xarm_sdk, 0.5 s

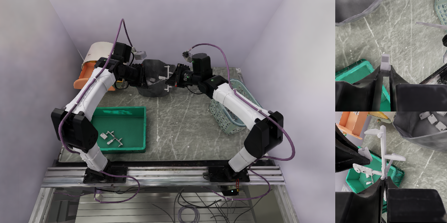R 385 4 276, 55 72 -42, 41 -67 -62, 6. L 383 115 247, 43 -54 -73, -37 -84 40, 11. Camera -125 37 852, 51 -4 -86, -1 -100 4
right.set_servo_cartesian([385.2, 3.7, 276.1, -123.6, -41.4, -13.5])
right.set_gripper_position(53)
left.set_servo_cartesian([382.8, 114.6, 246.8, 151.3, -34.0, -6.9])
left.set_gripper_position(105)

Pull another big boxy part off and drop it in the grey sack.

right.set_servo_cartesian([380.7, 6.3, 267.9, -124.4, -38.3, -12.7])
right.set_gripper_position(0)
left.set_servo_cartesian([553.3, 147.8, 211.0, 171.0, -47.8, -5.8])
left.set_gripper_position(0)
